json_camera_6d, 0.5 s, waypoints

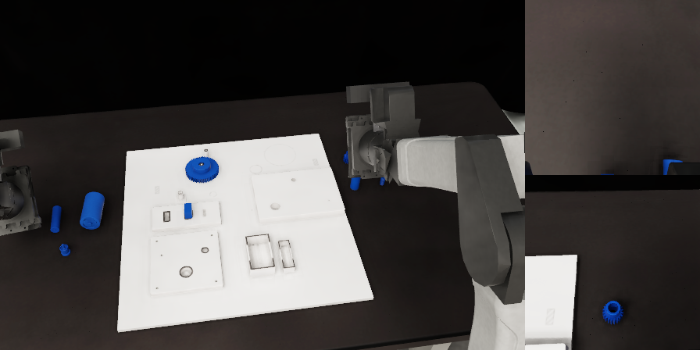R 175 -15 921, -8 -16 98, 99 -9 7, 28. L -398 87 877, -20 5 98, 96 -19 20, 26. Camera 706, 0 -70 -71
{"right": {"position": [0.175, -0.015, 0.921], "rotation": [-0.075, -0.984, -0.162, 0.994, -0.086, 0.067], "gripper": 0.028}, "left": {"position": [-0.398, 0.087, 0.877], "rotation": [-0.197, -0.980, 0.013, 0.961, -0.190, 0.202], "gripper": 0.026}}

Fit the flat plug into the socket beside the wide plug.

{"right": {"position": [0.177, -0.015, 0.933], "rotation": [-0.058, -0.981, -0.185, 0.994, -0.075, 0.084], "gripper": 0.029}, "left": {"position": [-0.403, 0.069, 0.880], "rotation": [-0.196, -0.980, -0.042, 0.958, -0.201, 0.206], "gripper": 0.027}}
